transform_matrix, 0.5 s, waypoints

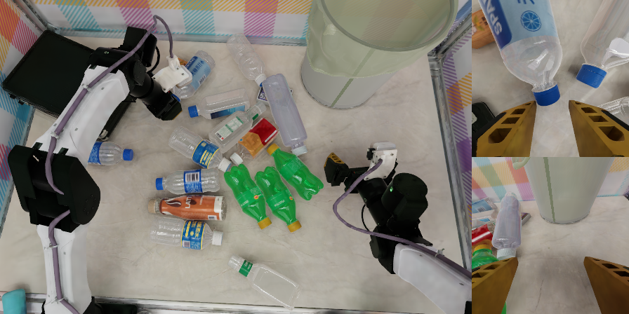R 388 -272 73, 88 20 -43, 17 -98 -11, 93. L 517 187 40, 17 -22 -96, -72 -69 3, 44. Camera 157 -6 753, 30 1 -95, 5 -100 0
right matrix: 0.447 0.173 0.877 0.388 -0.022 -0.979 0.204 -0.272 0.894 -0.110 -0.434 0.073; gripper: 0.093
left matrix: 0.671 -0.720 0.173 0.517 -0.687 -0.693 -0.217 0.187 0.277 0.027 -0.961 0.040; gripper: 0.044

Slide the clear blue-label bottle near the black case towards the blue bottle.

right matrix: 0.447 0.173 0.878 0.388 -0.022 -0.979 0.204 -0.272 0.894 -0.111 -0.433 0.073
left matrix: 0.352 -0.914 0.203 0.460 -0.908 -0.386 -0.164 0.239 0.228 -0.126 -0.966 0.098; gripper: 0.049
